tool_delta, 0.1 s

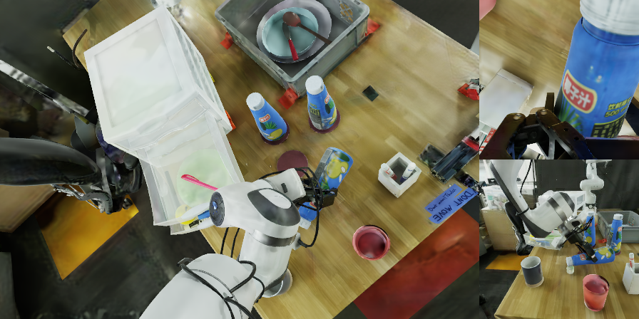R -90 914 207, 52 81 26, -79 34 51, 67. Camera 979, -32 90 30, 94 33 0

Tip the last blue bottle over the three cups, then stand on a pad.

R490501496500487512460
